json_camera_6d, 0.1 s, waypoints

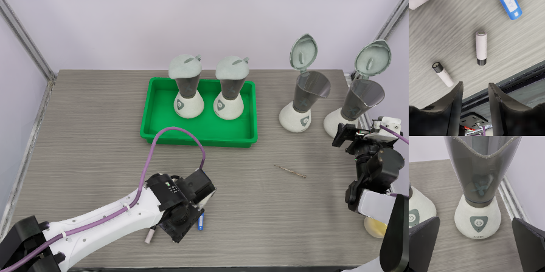R 444 -22 838, 19 -83 52, 98 16 -11, 88. L -80 249 759, 6 44 90, 77 55 -32, 28. Camera 850, 1 -50 -86
{"right": {"position": [0.444, -0.022, 0.838], "rotation": [-0.012, -0.535, -0.845, 0.981, 0.156, -0.113], "gripper": 0.088}, "left": {"position": [-0.080, 0.249, 0.759], "rotation": [0.635, -0.708, 0.310, 0.771, 0.551, -0.319], "gripper": 0.028}}

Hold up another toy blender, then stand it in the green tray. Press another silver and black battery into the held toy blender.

{"right": {"position": [0.446, -0.015, 0.862], "rotation": [0.012, -0.562, -0.827, 0.985, 0.149, -0.087], "gripper": 0.089}, "left": {"position": [-0.079, 0.249, 0.760], "rotation": [0.637, -0.706, 0.309, 0.769, 0.552, -0.322], "gripper": 0.028}}
